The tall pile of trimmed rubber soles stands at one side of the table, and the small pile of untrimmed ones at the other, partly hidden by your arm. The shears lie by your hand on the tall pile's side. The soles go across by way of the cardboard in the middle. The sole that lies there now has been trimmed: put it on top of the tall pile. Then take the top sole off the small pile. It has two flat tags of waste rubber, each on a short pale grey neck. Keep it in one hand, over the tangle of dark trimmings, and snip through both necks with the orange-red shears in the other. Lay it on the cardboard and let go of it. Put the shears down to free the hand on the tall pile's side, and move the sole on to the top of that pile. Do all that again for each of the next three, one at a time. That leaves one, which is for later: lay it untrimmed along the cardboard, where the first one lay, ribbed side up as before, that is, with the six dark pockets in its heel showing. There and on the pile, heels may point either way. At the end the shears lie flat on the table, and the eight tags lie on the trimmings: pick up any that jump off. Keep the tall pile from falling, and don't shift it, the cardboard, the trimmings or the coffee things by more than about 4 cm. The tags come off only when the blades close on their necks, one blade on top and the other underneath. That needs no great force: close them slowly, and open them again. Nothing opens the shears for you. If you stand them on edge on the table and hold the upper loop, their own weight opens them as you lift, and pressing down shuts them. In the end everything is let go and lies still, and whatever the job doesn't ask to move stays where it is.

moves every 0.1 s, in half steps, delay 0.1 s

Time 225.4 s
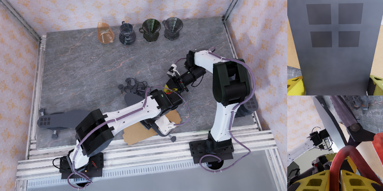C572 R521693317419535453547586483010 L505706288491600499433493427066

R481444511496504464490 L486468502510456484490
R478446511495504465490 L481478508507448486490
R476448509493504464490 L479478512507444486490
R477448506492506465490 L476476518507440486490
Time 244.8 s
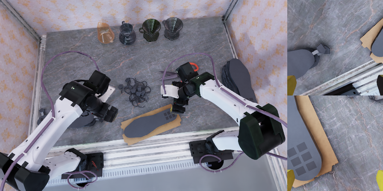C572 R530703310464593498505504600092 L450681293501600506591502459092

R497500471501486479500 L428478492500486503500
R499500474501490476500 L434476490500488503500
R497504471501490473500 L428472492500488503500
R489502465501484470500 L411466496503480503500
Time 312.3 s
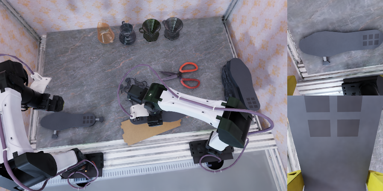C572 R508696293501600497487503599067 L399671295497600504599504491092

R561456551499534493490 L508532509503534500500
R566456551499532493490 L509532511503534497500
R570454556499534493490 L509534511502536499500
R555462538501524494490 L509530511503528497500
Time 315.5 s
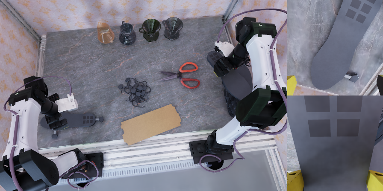C572 R589675336501600499589500545066 L403693291498600502542503409092

R572510484490530498490 L516538500500538500500
R572512484490534498490 L516538497497540500500
R575514484490538501490 L518540493497544500500
R579526492490540501490 L518542490496544498500
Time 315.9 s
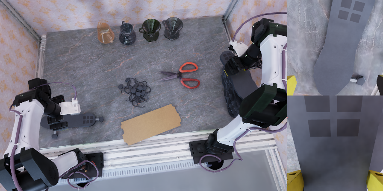C572 R601676335501600498596500528067 L405697291499600502525502403092

R578538500488538502490 L517542489496542498500
R554548505488526502490 L513530494497530500500
R535552507488518502490 L512524498497520500500
R520544502491510502490 L510518499500512500500
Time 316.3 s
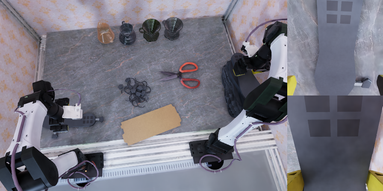C572 R611681335499600493599502511067 L406700289499600500510501400092

R513538497493506501490 L507518496497508500500
R512532495494504499490 L509518495497506500500
R510530494494504499490 L510518494497506500500
R510526494494504499490 L509516495
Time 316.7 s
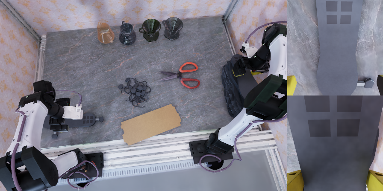C572 R612683335498600492600502508067 L406701289499600501507501400092

R512524495 L503510497
R510522494 L500504500
R510522494
R509520495494502499515
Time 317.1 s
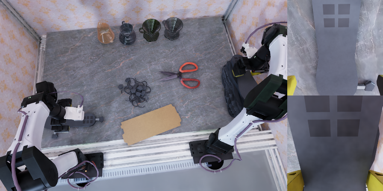C572 R612684335498600492600502507067 L407702289499600500505501400092

R507516496497500500515
R504508499497500500514
R502504499
hold
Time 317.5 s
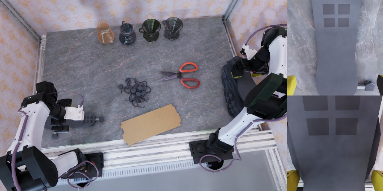C572 R613686335498599490600502506080 L407702289499600500505500400092

hold
R499492498
R496484495
R499464498504498499500
R500450500509498495500
R500440500513500494500
R496446495509498495500
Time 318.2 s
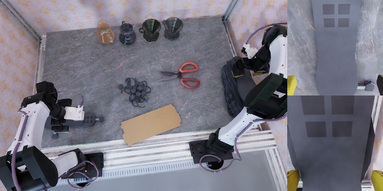C572 R613685336499600491600501506080 L407702289499600500505500400092

R495442491512498495500
R495436491513500494500
R494434490513498494500
R494436490513498494500
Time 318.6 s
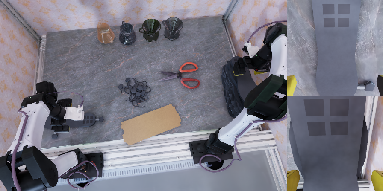C572 R614682336501600494600500506080 L407702289499600500505500400092

R494440490512500495500
R493442488512500495500
R494442490512498495500
R493446488512498495500
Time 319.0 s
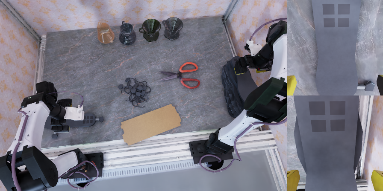C572 R614679336502600498600498506080 L407702289499600500505500400092

R494452490509500495500
R493458488507498496500
R494462490506498498500
R494462490506498498500
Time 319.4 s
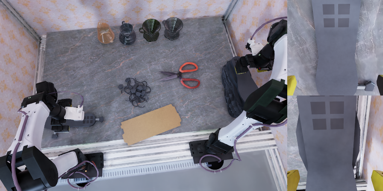C572 R614677336503600499600497506080 L407702289499600500505500400092

R494462490506500498500
R494464490506500498500
R494476492
R496490495
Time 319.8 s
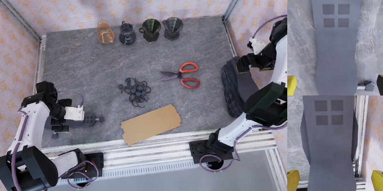C572 R613673335505600502600495506080 L407702289499600500505500400092

hold
R500506503
R501506504
R501506504
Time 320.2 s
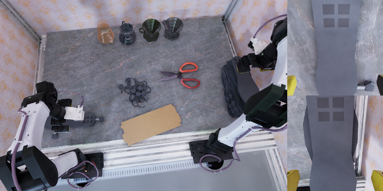C572 R613672335505600502600495506080 L407702289499600500505500400092

R501506504
R501506504
R501506504
R501506504
R501504504
R501504504
R501504504 L496514514506500501500
R500506503 L492530528513500503500
R500506503 L493550526511500504500
L494558524511500504500
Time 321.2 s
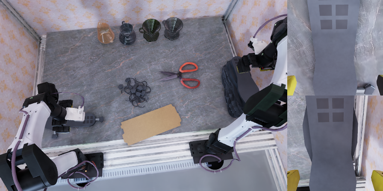C572 R613672335504600502600495506080 L407706288500600499505499400092

L495552522510500502500
L495546522510500502500
L494536524511500504500
L495530522510500502500
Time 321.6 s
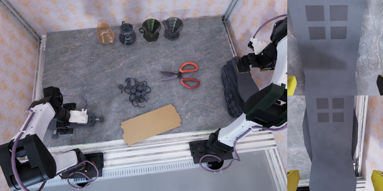C572 R613672335504600502600495506080 L408715287500600497505497400092

L495522519508500504500
L497516518507500502500
L496510517507500502500
L496504517507500502500
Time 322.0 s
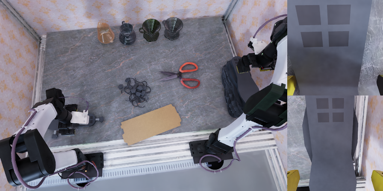C572 R613672335504600502600495506080 L408718287500600496505496400092

L496502517508500504500
L496500517507500502500
L497500515507500502500
L496500517507500502500
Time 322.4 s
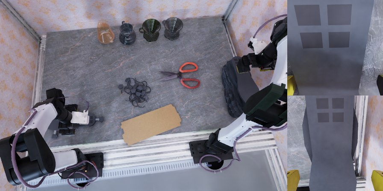C572 R613672335504600502600495506080 L408719287500600497505497400092

L497500515507500502460
L499500511506500501460
L499500506503500500460
L500500503503500500460
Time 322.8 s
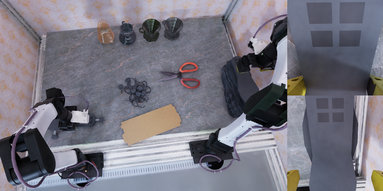C572 R613672335504600502600495506080 L407719289500600499505499400065

L500500503503500500460
L500500503503500500460
L503500497499500498490
L505500491496500498490
L507488481492500496490
L511478473489500496490
L509456477489500496490
